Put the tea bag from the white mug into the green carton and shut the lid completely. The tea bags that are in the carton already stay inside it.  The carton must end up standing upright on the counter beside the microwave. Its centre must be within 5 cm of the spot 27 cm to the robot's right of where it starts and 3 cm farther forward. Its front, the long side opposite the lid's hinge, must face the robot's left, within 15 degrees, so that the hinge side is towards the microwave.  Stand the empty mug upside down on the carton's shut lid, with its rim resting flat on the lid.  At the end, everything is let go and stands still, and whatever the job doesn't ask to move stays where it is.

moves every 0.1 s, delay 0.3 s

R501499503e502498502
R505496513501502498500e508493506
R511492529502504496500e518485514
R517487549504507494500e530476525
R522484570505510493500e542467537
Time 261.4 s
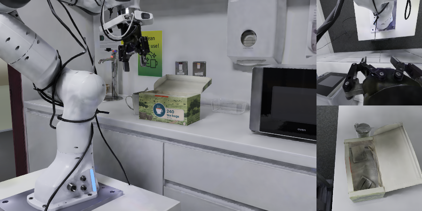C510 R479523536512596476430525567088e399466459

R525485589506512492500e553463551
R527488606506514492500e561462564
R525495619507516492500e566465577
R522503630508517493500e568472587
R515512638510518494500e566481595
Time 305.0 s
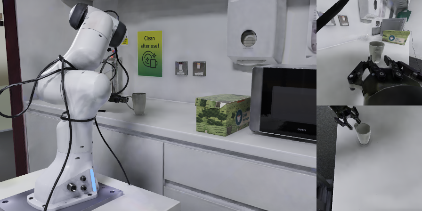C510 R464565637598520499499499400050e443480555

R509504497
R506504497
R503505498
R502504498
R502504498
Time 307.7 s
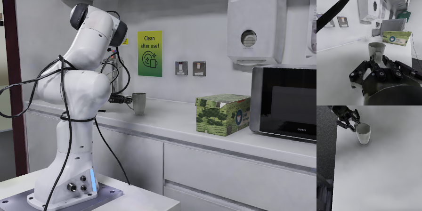C510 R468565636598518500500500400037e444480555

R500499500499500500483
R500499500499500500484
R500499500499500500484
R500499500499501500484
hold
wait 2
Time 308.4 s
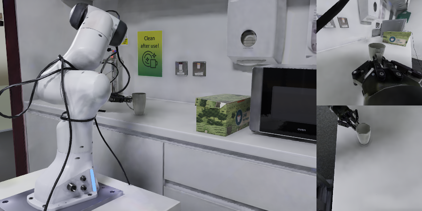C510 R467565636598517500500500400017e444480555

hold
R502477497
R504454495
R506432492
R507418489
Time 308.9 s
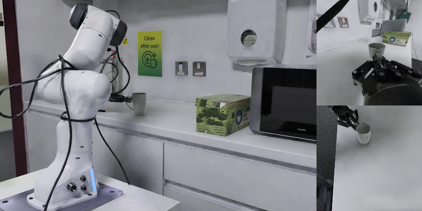C510 R468564636598517500500499400017e444479554

R508414487
R509416485
R507443486522501499490
R506469488545505499490
R504491491563509498490
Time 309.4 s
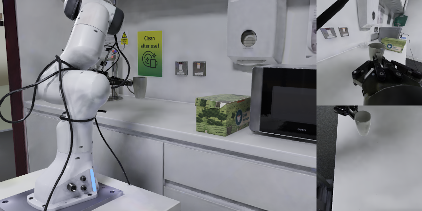C510 R469544636598518497497499400017e442470546

R503503493572511499490
R503506495573512499490
R504504496556509499490
R504502497557509499490
R504501497563510499490
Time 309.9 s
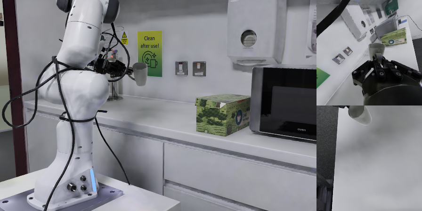C510 R469529633598518499489555417017e439463536

R504501498572512499490
R504501497576513499490
R504500497575512499490
R504500497557509500490
R504500497558509499490
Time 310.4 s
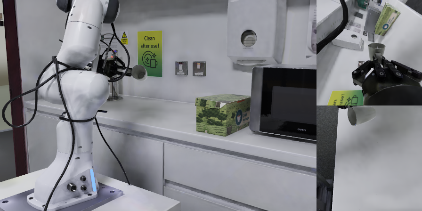C510 R469530633598517499483597483017e439463536

R504499497563510499490
R504499496549508499490
R503499496530504499490
R503499496515502499490
R502498496508500499490
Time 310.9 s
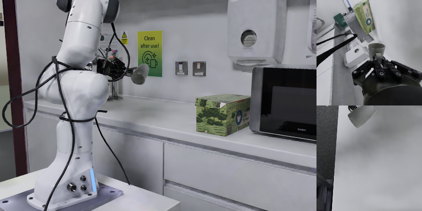C510 R470530633598518499486580559017e439462535

R503499496505500499490
R503499496504500499490
R503499496
R502499497
hold
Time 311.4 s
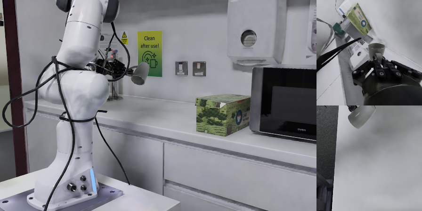C510 R470530633598518499489567573017e438462535

hold
hold
hold
hold
hold
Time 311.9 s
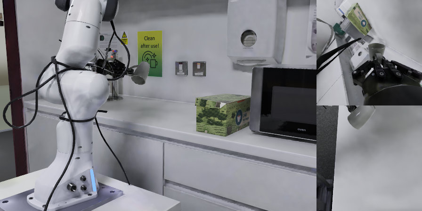C510 R470530632599517499489566574017e438461534

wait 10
R507502500500502500490e502501502
R527505495504506498490e505503504
R556509488509512496490e510505506
R589514476516519493490e515507509
R616516463521524489490e520509510
R632516449524527485490e524510511
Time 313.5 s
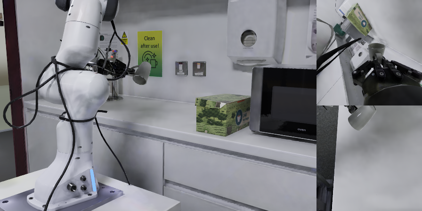C510 R474530631599517497491565576017e439462534

R595511462518519487490e517508509
R594506454518518484490e517509509
R595500443520519480490e517508507
R605493426521521475490e518508506
R606489417520521473490e519508505
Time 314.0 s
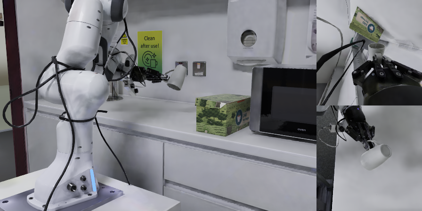C510 R516535614594509468525545586017e446464535

R591487420517518473490e517508505
R567486435513513476490e513507505
R540487461508507481490e506506506
R518490487503501487490e501505507
R504492505501498492490
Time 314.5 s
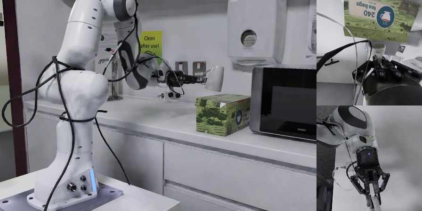C510 R554534581581497441559512580017e454465535

R499494513499497494490
R499495512498497495490
R501495510498497496490
R502495507498498496490
R502495506498498496490
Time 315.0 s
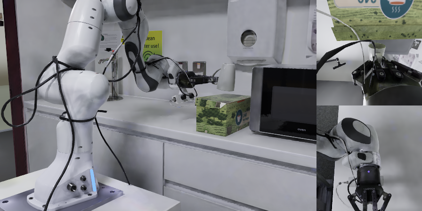C510 R561532572577493436564501577017e456466535

R501497505499499497490
R501498503
R500498501
R500498500
R499498499
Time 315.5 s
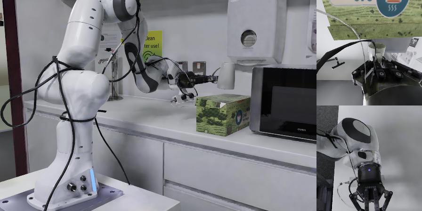C510 R561531574578490438562500579017e455466536

R499498499
hold
hold
hold
hold
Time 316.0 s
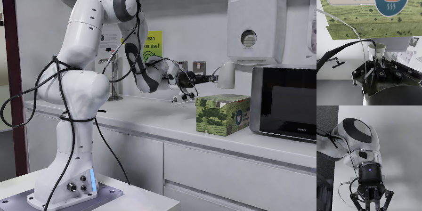C510 R562531574578489438562499578017e455467537

R499508500
R499516500
R498522499
R498526499
R498524499500501500490
R498521499
R498517499
R499514499
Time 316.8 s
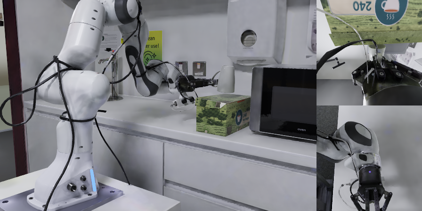C510 R562536574578488439562500579017e456469539

R498510499
R498507499
R498507499501501501520
R498507499502501502520
R498507499502501502520
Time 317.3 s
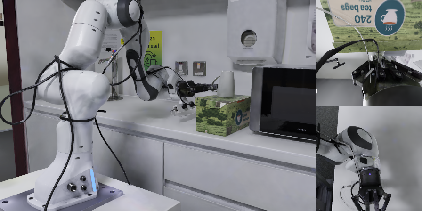C510 R562540574578487439562500579017e457471541

R498507498502501502511
R498507498
R499506499
R500505500
R501503500
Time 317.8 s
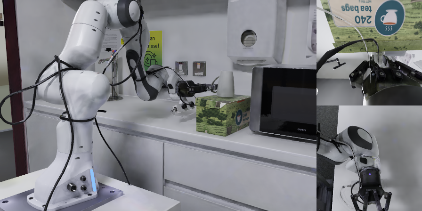C510 R561540574578487438562500578037e457471541

R502502500
R502501500
R502501500
R502501500
R493495506500500500517
R484489512500500500517
R478485517499500500530
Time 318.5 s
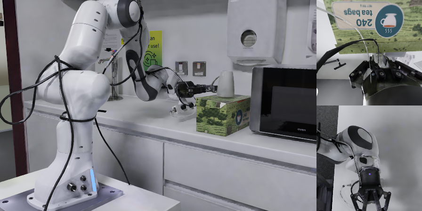C510 R561542574577489438563500578037e457471542

R475481517499500500521
R475479514498501500513
R481481508497501500500
R484482505496501500517
R486484503496502500517
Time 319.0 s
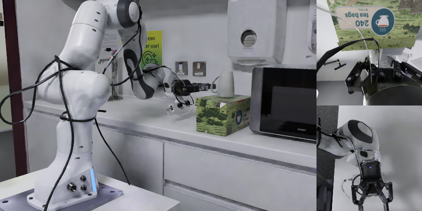C510 R557541580578490438562498579069e456471542

R486484502496502500514
R486484503497502500505
R486484503497501500500
R486485503496501500500
R486485503496501500500
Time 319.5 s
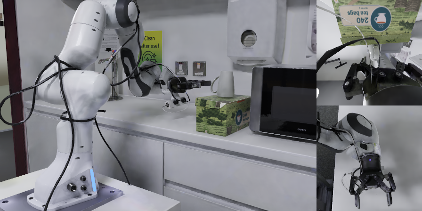C510 R553538583578490438562498579088e454471542

R487486501496501500500
R489487500497502500500
R491488498497502500500
R492488497497502500500
R493489497496501500500
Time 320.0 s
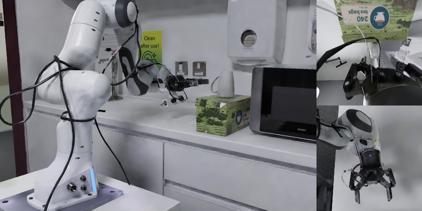C510 R551536585578490439561498579088e454471543

R493489497496501500500
R494491498497501500500
R495494498
R497497498
R499499498
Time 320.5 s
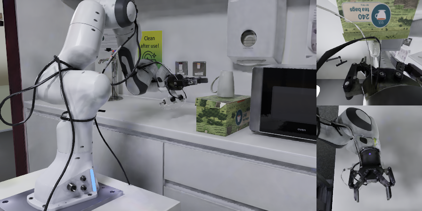C510 R550535585578489438562499578088e453470543

R500500497
R501501497
R501501498
hold
hold
